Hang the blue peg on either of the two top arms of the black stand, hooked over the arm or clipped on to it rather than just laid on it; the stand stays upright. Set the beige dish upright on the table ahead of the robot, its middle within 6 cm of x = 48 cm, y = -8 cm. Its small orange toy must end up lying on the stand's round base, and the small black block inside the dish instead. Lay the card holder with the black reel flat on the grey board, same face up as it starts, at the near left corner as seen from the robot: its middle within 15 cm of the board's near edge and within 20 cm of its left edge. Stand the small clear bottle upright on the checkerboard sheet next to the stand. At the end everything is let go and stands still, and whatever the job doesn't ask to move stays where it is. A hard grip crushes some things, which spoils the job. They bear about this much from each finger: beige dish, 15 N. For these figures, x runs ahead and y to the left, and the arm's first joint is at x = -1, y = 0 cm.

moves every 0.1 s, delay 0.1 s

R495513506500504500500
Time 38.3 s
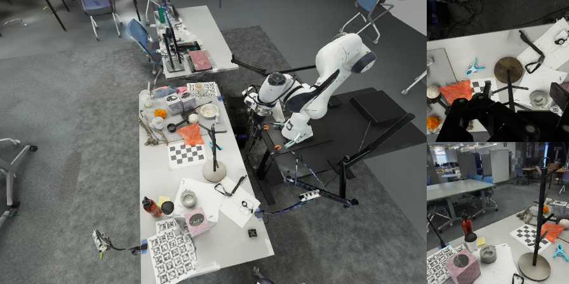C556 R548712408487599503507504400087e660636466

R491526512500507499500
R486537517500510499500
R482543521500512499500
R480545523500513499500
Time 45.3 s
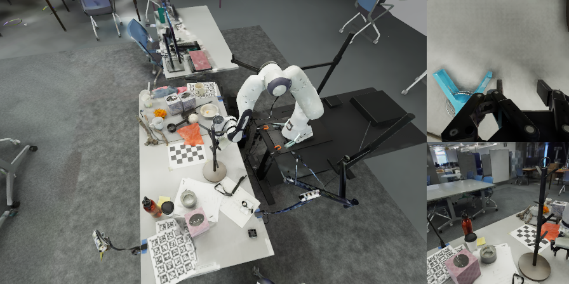C556 R506825446501600499426500432051e578671464

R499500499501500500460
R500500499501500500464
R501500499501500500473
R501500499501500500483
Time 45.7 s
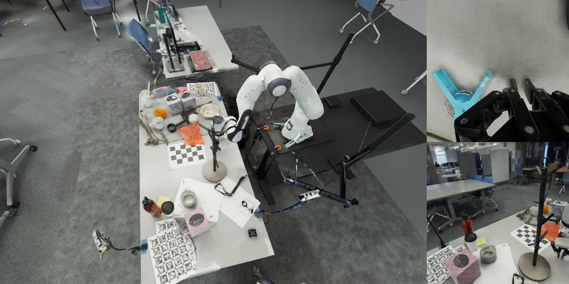C556 R506825446500600499426500432012e578671463

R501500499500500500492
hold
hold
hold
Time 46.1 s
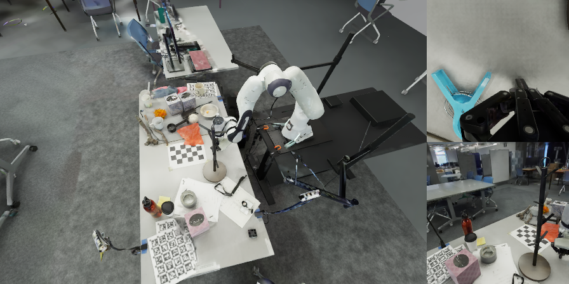C556 R506825446500600500427500432000e578671462

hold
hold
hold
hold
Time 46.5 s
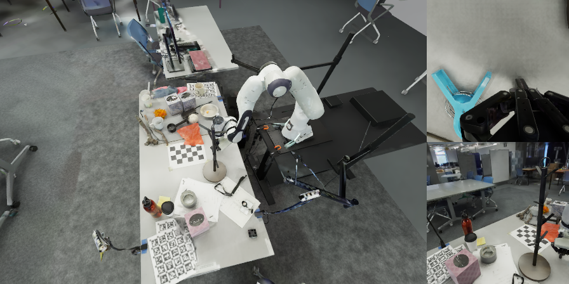C556 R506825446500600500426500433000e578671462

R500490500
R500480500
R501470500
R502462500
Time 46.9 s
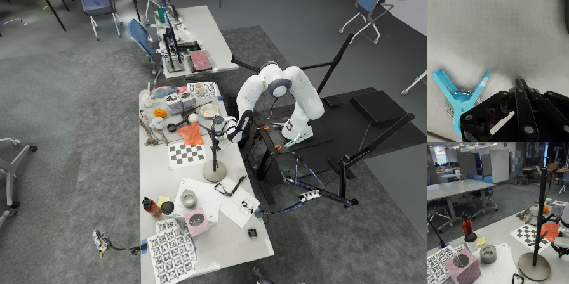C556 R505824446500600500426500433000e578670462

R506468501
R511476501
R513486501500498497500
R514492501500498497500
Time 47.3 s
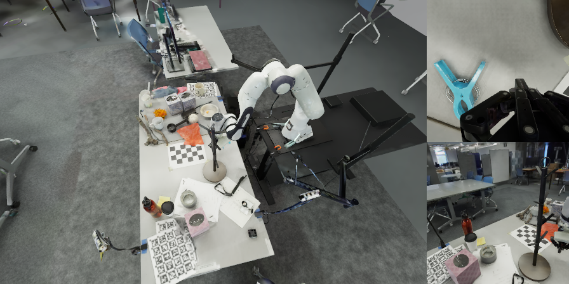C556 R503816446498600500425498433000e581667463

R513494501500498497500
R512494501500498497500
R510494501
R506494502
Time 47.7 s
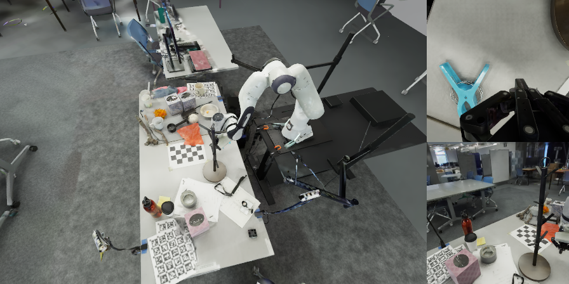C556 R505816446500600500426500433000e582666463

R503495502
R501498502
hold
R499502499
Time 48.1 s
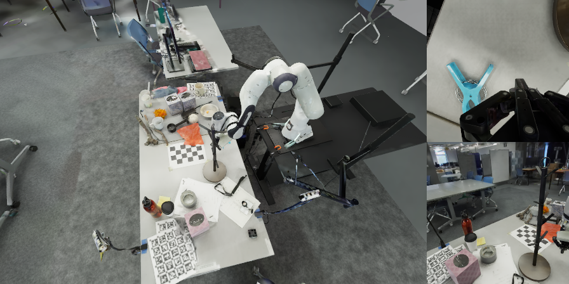C556 R506814447501600500427500432000e583664463

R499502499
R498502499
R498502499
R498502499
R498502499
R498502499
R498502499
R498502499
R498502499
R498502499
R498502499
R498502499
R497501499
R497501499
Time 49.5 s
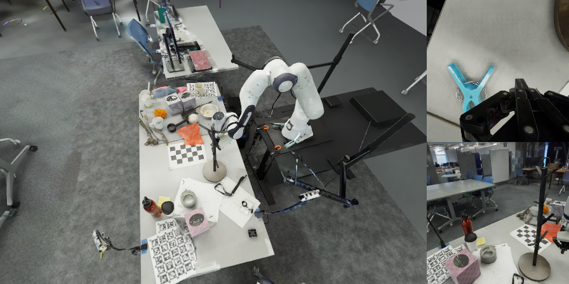C556 R507815446501600500427501432000e583664464

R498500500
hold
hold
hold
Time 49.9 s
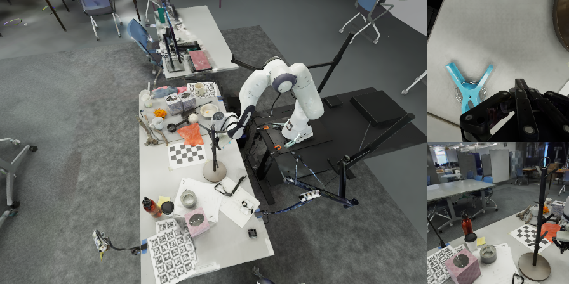C556 R506815446501600500427500432000e583664464

R503486503
R507472506
R519472515500502501540
R530474523500503501540
R539480528500503500540
R534486523500501500540
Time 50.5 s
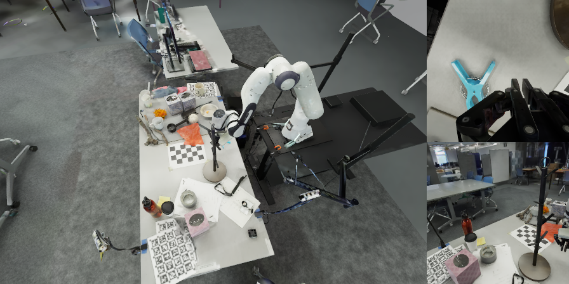C556 R507810449500600500425499434016e586661464

R531488521500501500540
R527489518500500500540
R524490517500500501540
R522490516500500501540
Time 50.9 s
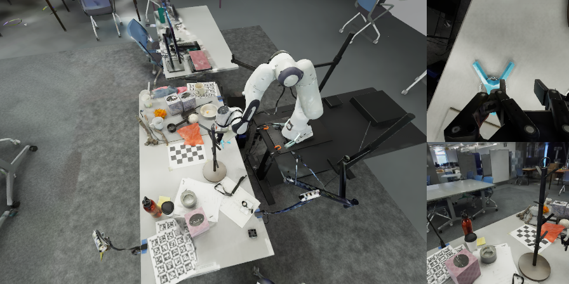C556 R514809454501600500423501436052e589657466

R520490515500499501530
R518490513500499501521
R517490513500499501512
R516490513
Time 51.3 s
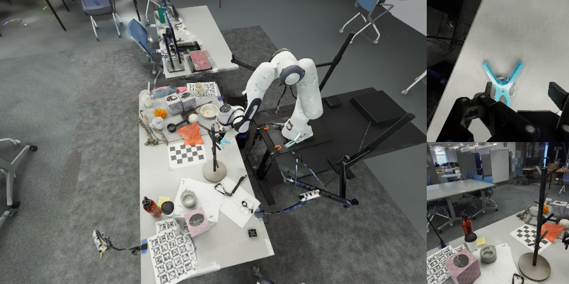C556 R517809456501600500423501436085e591655467

R516490513
R514491511
R512491509
R510492507
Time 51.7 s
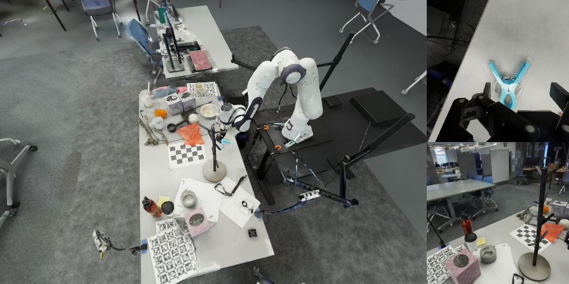C556 R519808458501600500423501436087e592654468

R509492506
R508492506
R508493506
R507493505
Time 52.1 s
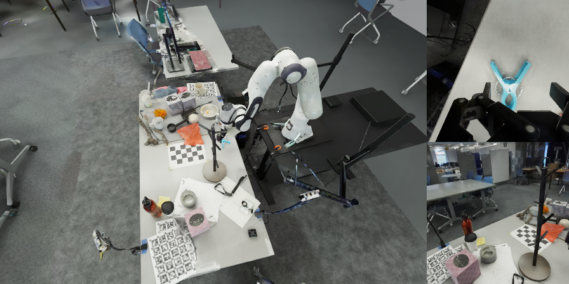C556 R520808459501600500423500436087e593654468

R506495504
R503497502
hold
hold
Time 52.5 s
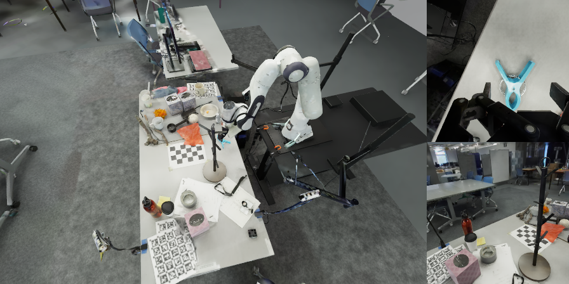C556 R522806460500600500424500435087e595652469

R498502499
R498502499
R498502499
R498502499
R498502499
R498502499
R498502499
R498502499
R498502499
R498502499
R498502499
R498501499
R498501499
hold
